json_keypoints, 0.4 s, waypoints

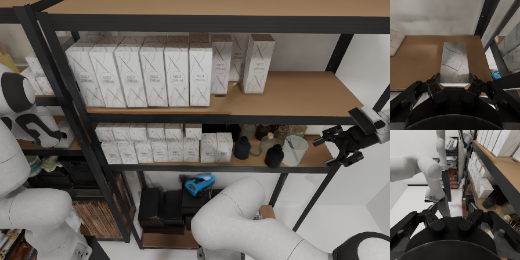R 180 -621 321, -1 77 -64, 100 0 -1, 85. L 515 534 76, 64 1 -77, 0 -100 -1, 75. Camera -326 -200 869, 75 1 -66, 1 -100 0
{"right": {"points": [181.2, -712.9, 397.6, 127.8, -620.9, 321.2, 232.7, -620.6, 320.3]}, "left": {"points": [438.3, 533.1, 168.6, 515.1, 486.7, 76.0, 515.1, 581.7, 77.0]}}

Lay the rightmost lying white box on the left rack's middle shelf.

{"right": {"points": [181.3, -713.0, 397.5, 127.8, -620.9, 321.3, 232.7, -620.6, 320.2]}, "left": {"points": [448.1, 530.9, 164.7, 527.5, 494.6, 74.4, 526.5, 569.2, 74.3]}}
